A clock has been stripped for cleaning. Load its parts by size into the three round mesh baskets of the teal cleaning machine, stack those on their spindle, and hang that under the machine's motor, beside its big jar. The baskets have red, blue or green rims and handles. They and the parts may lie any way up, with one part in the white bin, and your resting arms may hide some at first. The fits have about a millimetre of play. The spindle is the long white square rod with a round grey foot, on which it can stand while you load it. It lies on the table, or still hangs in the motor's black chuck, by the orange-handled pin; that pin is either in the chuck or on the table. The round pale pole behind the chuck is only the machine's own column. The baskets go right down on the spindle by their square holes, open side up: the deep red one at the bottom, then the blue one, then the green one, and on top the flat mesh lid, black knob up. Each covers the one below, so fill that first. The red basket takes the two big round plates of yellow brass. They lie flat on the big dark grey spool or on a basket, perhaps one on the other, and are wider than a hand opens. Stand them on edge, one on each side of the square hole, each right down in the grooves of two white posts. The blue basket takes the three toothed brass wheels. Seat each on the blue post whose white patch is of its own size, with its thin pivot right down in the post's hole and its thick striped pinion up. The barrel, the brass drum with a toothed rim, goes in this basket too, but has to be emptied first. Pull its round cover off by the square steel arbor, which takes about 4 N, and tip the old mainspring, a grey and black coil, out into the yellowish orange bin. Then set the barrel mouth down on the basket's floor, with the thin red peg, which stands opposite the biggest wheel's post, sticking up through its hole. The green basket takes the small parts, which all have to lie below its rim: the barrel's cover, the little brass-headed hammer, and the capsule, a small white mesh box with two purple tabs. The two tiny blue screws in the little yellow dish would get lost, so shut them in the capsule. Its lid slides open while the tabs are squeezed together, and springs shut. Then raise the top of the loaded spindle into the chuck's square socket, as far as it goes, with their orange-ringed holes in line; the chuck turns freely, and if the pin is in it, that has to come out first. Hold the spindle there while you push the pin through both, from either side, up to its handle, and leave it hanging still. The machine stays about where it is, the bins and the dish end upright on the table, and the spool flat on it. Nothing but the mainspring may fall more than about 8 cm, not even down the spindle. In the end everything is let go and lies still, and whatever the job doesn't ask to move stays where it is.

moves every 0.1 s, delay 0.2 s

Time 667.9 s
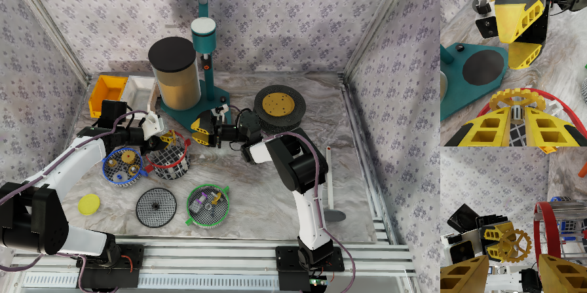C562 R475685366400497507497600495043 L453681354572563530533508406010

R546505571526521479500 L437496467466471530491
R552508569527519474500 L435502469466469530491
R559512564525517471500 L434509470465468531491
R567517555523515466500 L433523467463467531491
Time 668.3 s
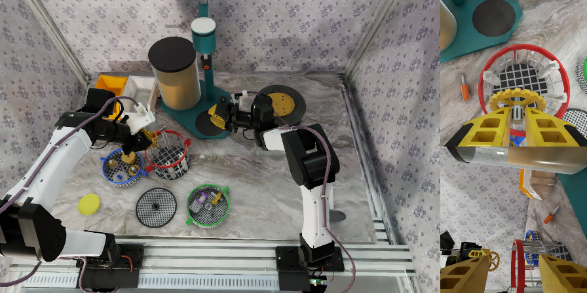C562 R489686387404509526514597517043 L437677350544586527556497417010

R572520547521512463500 L433530466463467532491
R577523535518508460500 L435535467464468531491
R581523526516504458500 L437536470466469530491
R585522515513500457500 L444538471469473527491
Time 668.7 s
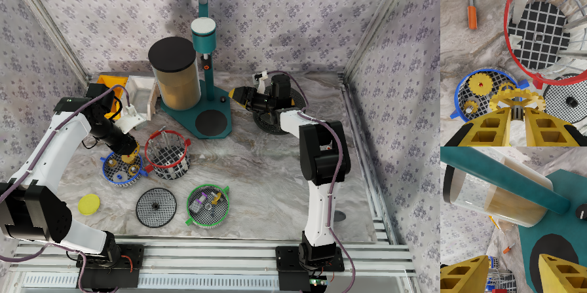C562 R510687406416529545547581535043 L421687345512599503580492440010

R588521506510496456500 L451539471471477523491
R586517499509494459500 L465535477479484517491
R583513495509492462500 L475532481484489513491
R563516490505491471500 L484521485490494509491
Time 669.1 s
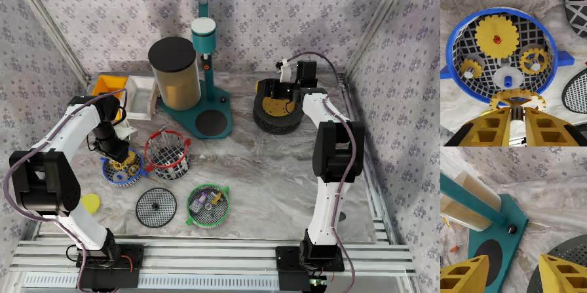C562 R537685414433550555574549547043 L408702341493597477593497462010

R545519489503492478500 L489513489494497506491
R523523490500493487500 L491505490495498504491
R509524493499495492500 L492501490495499503491
R504519496499497496500 L492499490495499503491
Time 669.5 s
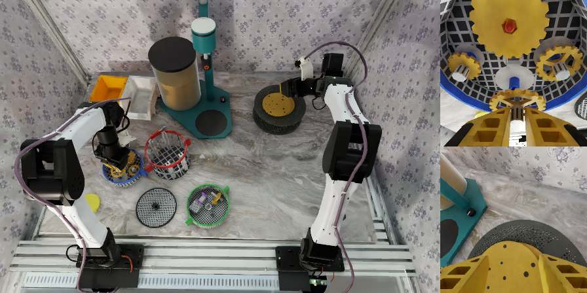C562 R554687413443560555580526554043 L406708339489595471594500466010

R504514496498499498500 L492498490495499503491
R504510496 L492498489495499503491
R504510496 L493498489494499503491
R504510496 L494498489495499502491
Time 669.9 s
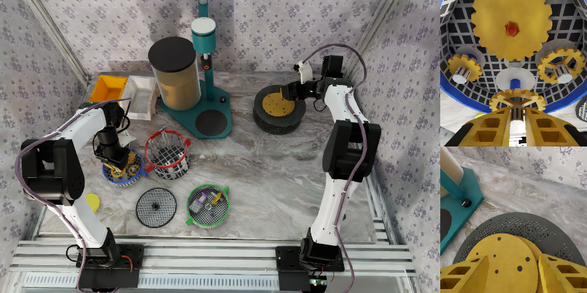C562 R554689413443562554579523557043 L406709339489595472594501466010

R504510496 L495498489495500501491
R504510496 L497498490495500501491
R504509496 L499498492496500500491
R503508496 L500498495
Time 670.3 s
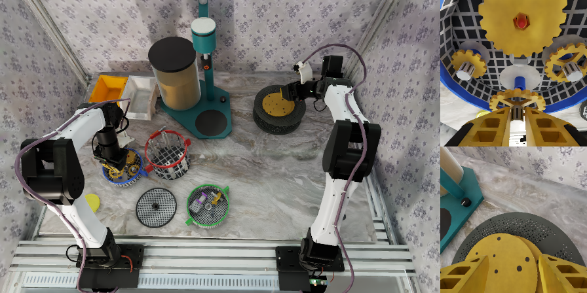C562 R554689413443562554579522557043 L404709338487594470594502467010

R501506497 L501499497
R500504498
hold
hold
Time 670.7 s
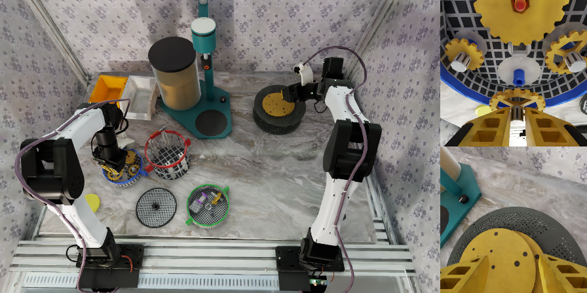C562 R555691412443563553579524556043 L404708336487594467594502467010

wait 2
L502502501
L503504501500499499491
L502505501
L502505501
L502504501
L502503502
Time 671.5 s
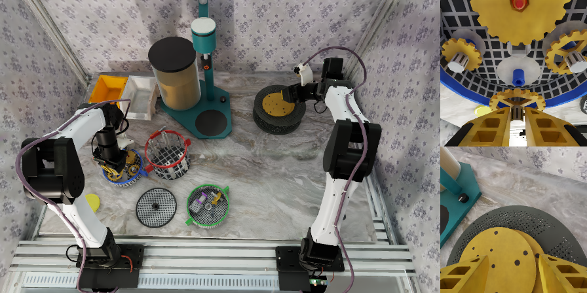C562 R555691412443563553579524556043 L404709336487593466594501467010

L502503502
L502503503
L502503503
L502502503
L502502504
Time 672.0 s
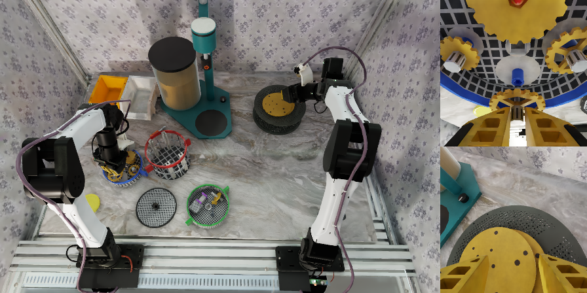C562 R555691412443563553579524556043 L404709335487593465594501467010

L501502504
L501501504
L501501503
L501500502
hold
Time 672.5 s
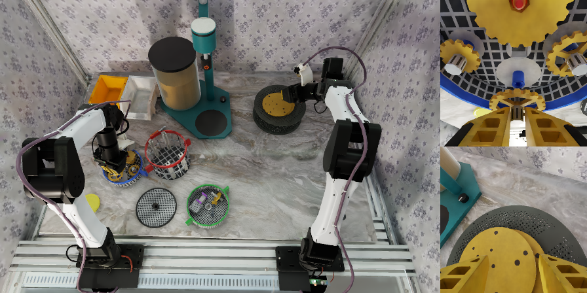C562 R555691412443563553579524556043 L404709336487593467595501467010

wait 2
L501501501500500499491
L501503501
L501504501500501498491
L501504500
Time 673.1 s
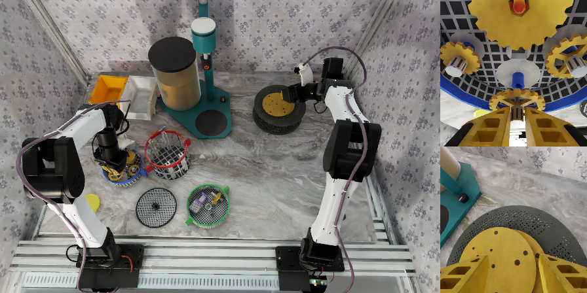C562 R555691412443563553579524556043 L404710336488594467595501468010

L500503499
L500502499
hold
hold
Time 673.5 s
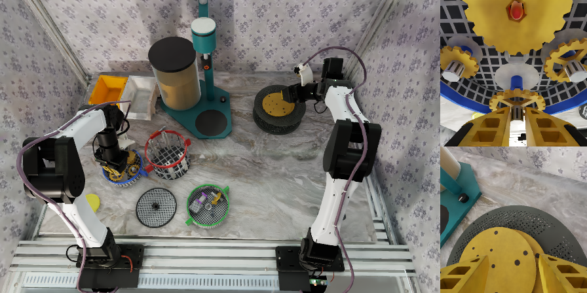C562 R555691412443563553579524556043 L404710337489594467595500468010

L498502499499501501491
L497502500
L498504499
L499504499498501501491
L498504499
L498503499
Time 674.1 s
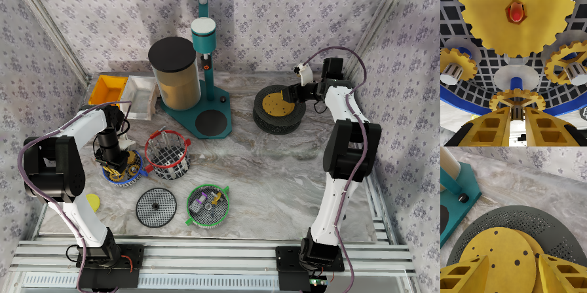C562 R555691412443563553579524556043 L404711336489594466595500468011

L498501500
hold
hold
hold
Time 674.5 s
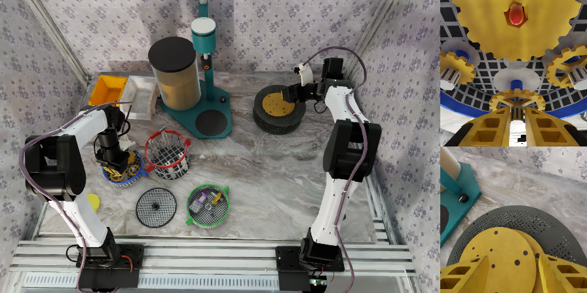C562 R555691412443563553579524556043 L404712336489593466595500468011

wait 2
L499502500
L499504502
L499506501
L499507500
L499506499
L499505499
L499503500
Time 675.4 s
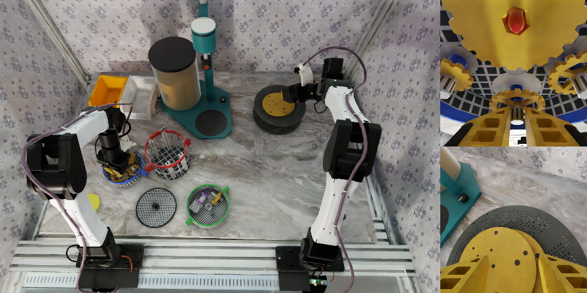C562 R555691412443563553579524556043 L404714336489593465595499468011

hold
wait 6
L499501500500500500514
L499501500499500500507
hold
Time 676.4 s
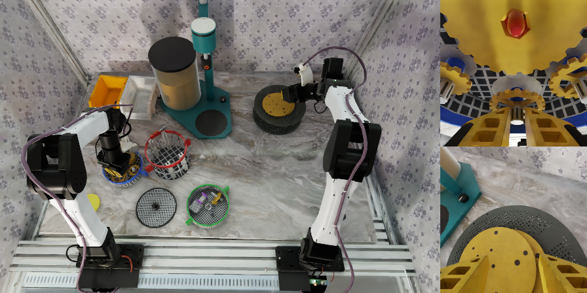C562 R555691412443563553579524556043 L404715336489593465595499468012

hold
hold
hold
hold
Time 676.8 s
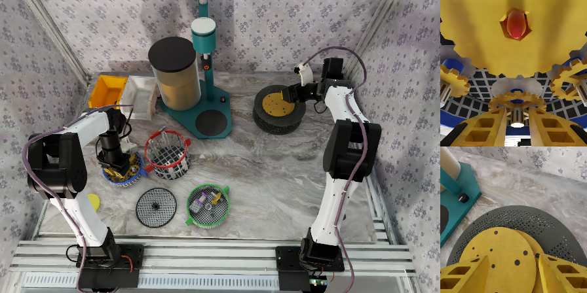C562 R555692412443563553579524556043 L404715336489593464595499468017

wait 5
R500501502502500499500
R501503505504500499500
R500512504504500500500
R500517505504499500500
R502518504504500500500
R503516504504500499500
R504510504504500499500
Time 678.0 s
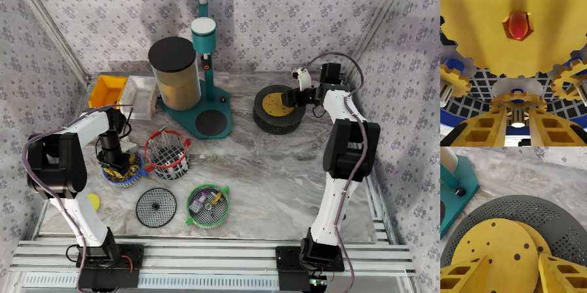C562 R555699410443564551579526555043 L404715336489593465595499468017

R504508503503500499500
R504507502
R504505503
R504505502
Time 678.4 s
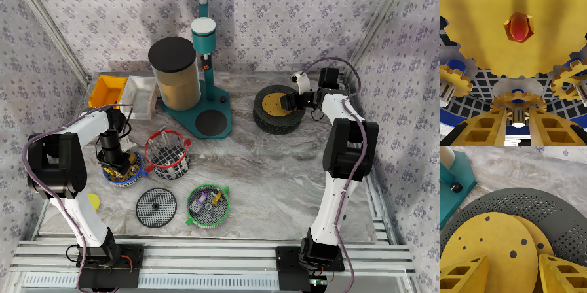C562 R555700410443563552579525556043 L404715336489593465595499468017

R504505502
R504505502
R504505502
R504504501
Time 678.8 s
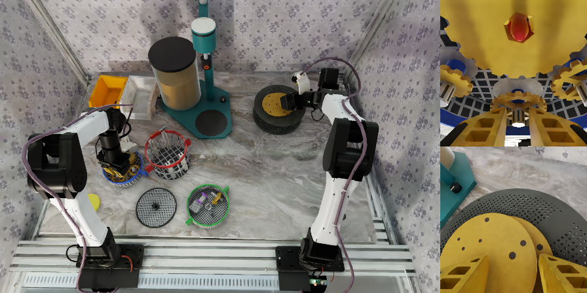C562 R555701411443563553579524557043 L404715337489593465595499468017

R503504501
R503504500
R502504499
R502504499
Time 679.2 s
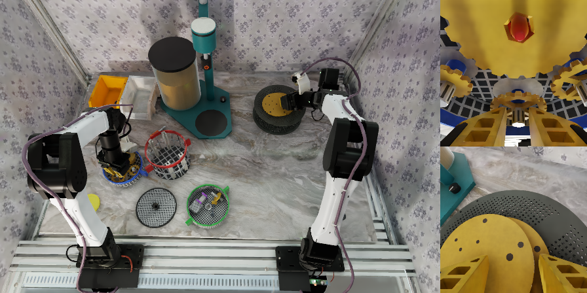C562 R556701411443562554579523557043 L404715337489593465595499468017

R502504499
R501504499
R501504499
R501503499
R501503499
R501503499
R498496500500502499500
R494489501501504498500
R490490498501504498500
R486490494501503498500
R484490491500503498500
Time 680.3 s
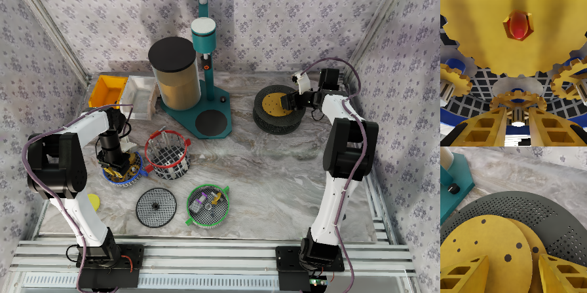C562 R556701412443561555579522557043 L404715336489593465595499468017

R480489488498503499500
R477488486498502500500
R474488483497501501500
R471488481497500502500
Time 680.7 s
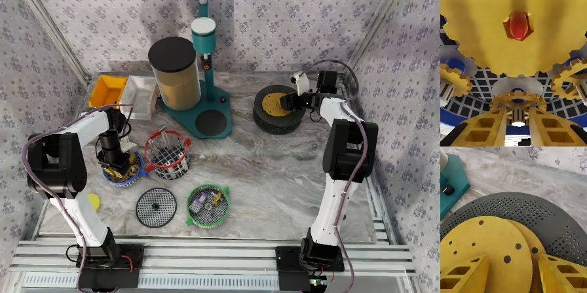C562 R555701411448562559582517555043 L404715336489593465595499468017

R468486481497499503500
R465486480497497504500
R464486480497496504500
R468487482497496504500
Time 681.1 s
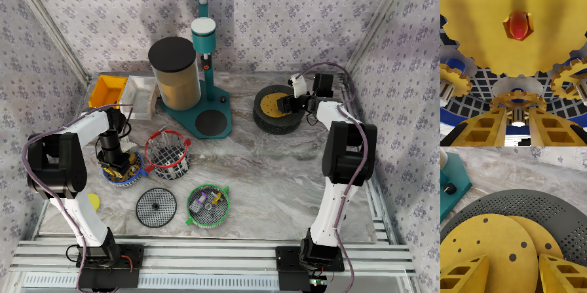C562 R552701408449562559583517553043 L404715336489593465595499468017

R471488482497496504500
R473490483497496504500
R473491482496496504500
R472493482496496503500
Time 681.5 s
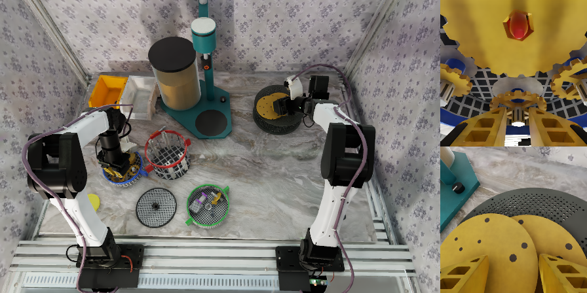C562 R549701407448562559582517554043 L404715336489593465595499468017

R473493482495496503500
R474495481495496503500
R476496481494496503500
R477497481494496503500
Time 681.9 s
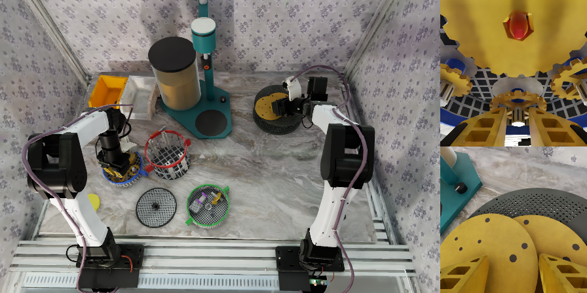C562 R548701406448561559582517555043 L404715336489593465595499468017

R478497481493496503500
R478496481493496503500
R478496481493496503500
R478496481493496503500
R500500500500500500500
hold
R498500499
R496500498
R496500498
R496500498
R496500498
R495500498
R496500498
R496500498
R495500498
R496500498
R494500498
R493499498500500500500
R489498495
R485498492
R485498491
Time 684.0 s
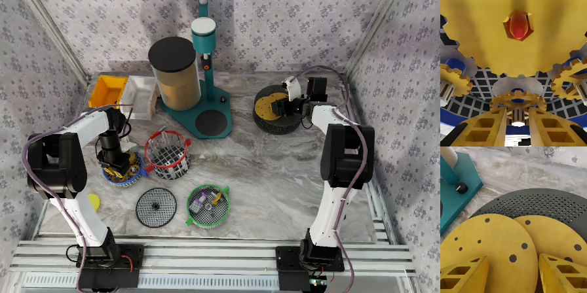C562 R548701406448560560582516555043 L404715336489593465595499468017

R484498489
R482497487496500501500
R480497485496500501500
R479496484495499501500
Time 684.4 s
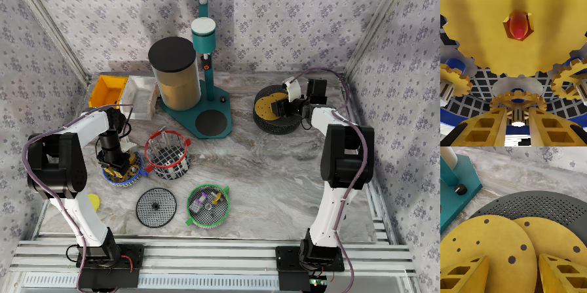C562 R547701406448559562582514555043 L404715336489593465595499468017

R478496483494499502500
R476496481494498502500
R476495481494498503500
R477495482494497503500
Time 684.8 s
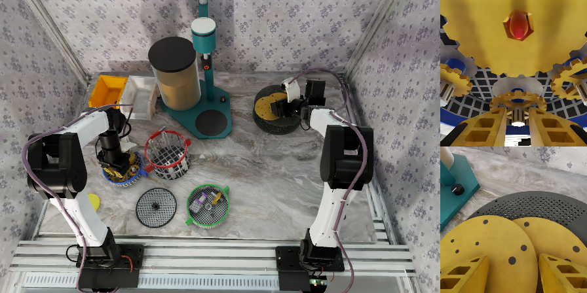C562 R547701406451559564584512554043 L404715336489593465595499468017

R479494483494497503500
R479494483494497503500
R500500500500500500500
hold
R498500499
R496500498
R496500498
R496500498
R496500498
R496500498
R496500498
R498500499
hold
R498499499
R497499498500501500500
R493499496
R490498494
R489498493
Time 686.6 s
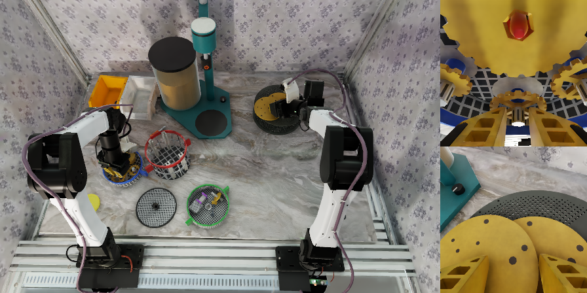C562 R547701406451559564584511554043 L404715336489593465595499468017

R487497491
R486497489497500501500
R484496487497499502500
R484495487497498502500
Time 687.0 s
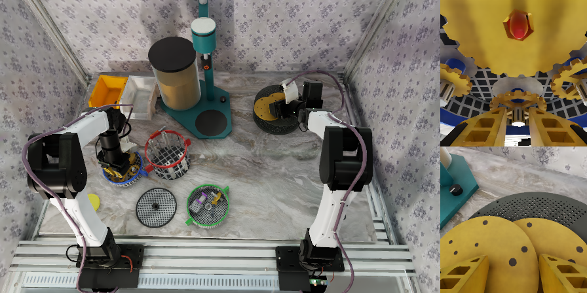C562 R546701406453558567585509552043 L404715336489593465595499468017

R483495486497498502500
R483496486497498502500
R484496487497498502500
R486495488497497502500
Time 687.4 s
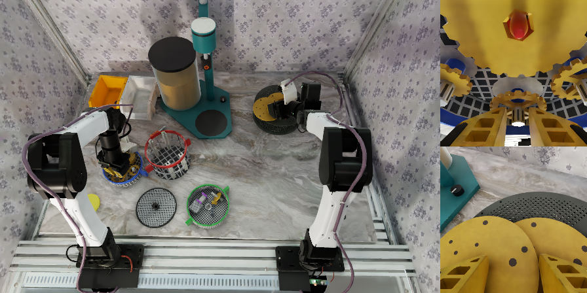C562 R545701405453558567585509552044 L404715336489593465595499468017

R488495489497498502500
R488495489497498502500
R500500500500500500500
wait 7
L504489497499500500540
L508477494497500499540
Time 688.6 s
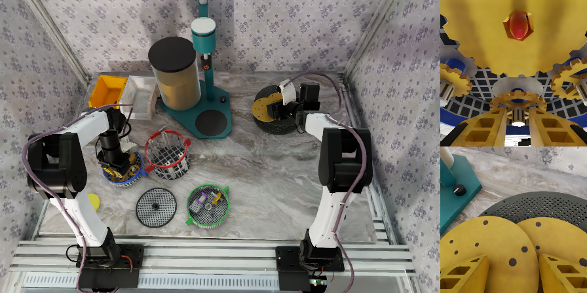C562 R544701405453558567585509552044 L404715336489593465595499468017

L515465497497497496520
L522458499499495492500
L534450504502491488500
L544445505504487484500
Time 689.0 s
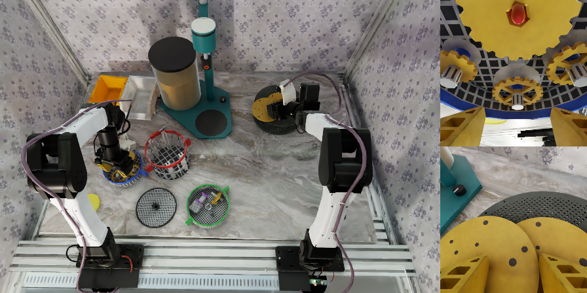C562 R544701405453558567585509552044 L405709338490592463595498469057

L557438513510483479500
L566433519514480475500
L576434532521477469500
L582437544527476465500
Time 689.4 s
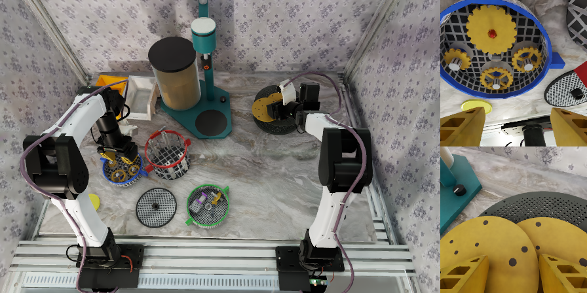C562 R544701405453558567585509552044 L417694345506595471597487480057

L585450541525475463500
L588461542524475462500
L587467538523477461500
L584470535521478461500
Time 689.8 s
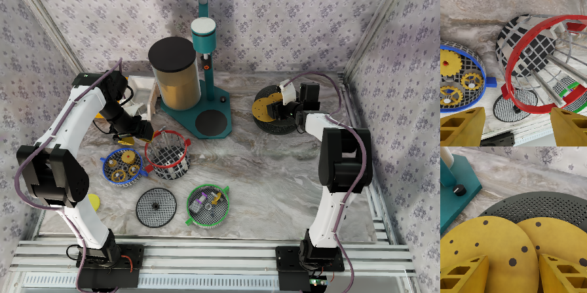C562 R544701405453558567585509552044 L438682355535593495593465498057

L577468535522480463500
L573462537523481464500
L567459539525480466500
L562456540526480468500
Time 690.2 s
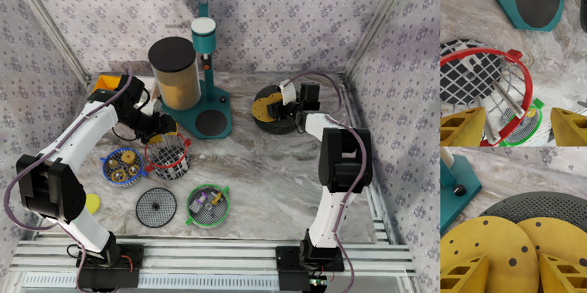C562 R544701405453558567585509552044 L458683359556582514581443514057

L560459539525480468500
L558461540525480469500
L557457538526479468500
L556451538527478466500
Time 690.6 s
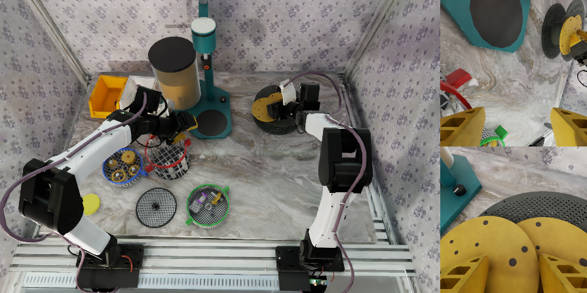C562 R544701405453558567585509552044 L475684365566567533564426521057

L557450537527476464500
L556454536526475463500
L561453532526475461500
L565447529527477458500
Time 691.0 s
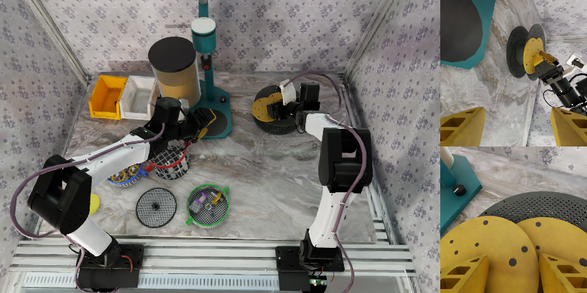C562 R544701405453558567585509552044 L492682372570545556542411520057

L561460523525481461500
L556468520524485464500
L538489517519489472500
L524509515515492479500
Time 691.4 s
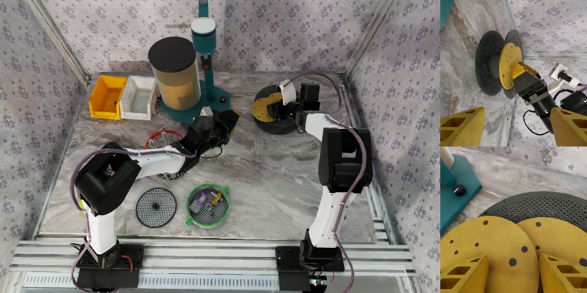C562 R544701405453558567585509552044 L514689377566524571520403514057

L512511519512494484500
L508506525511495487500
L508487521511497487500
L509475516511498488500
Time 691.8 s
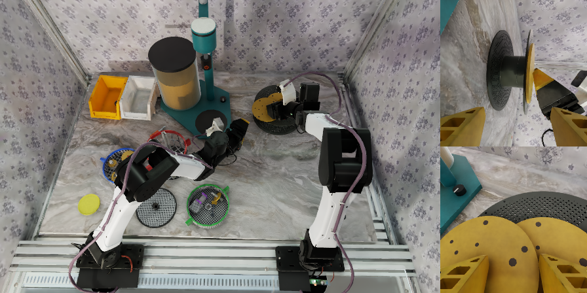C562 R544701405453558567585509552044 L519708381562521576516402515057

L503474510510499490500
L501474507509499490500
L500474506509499490500
L500474505509499490500
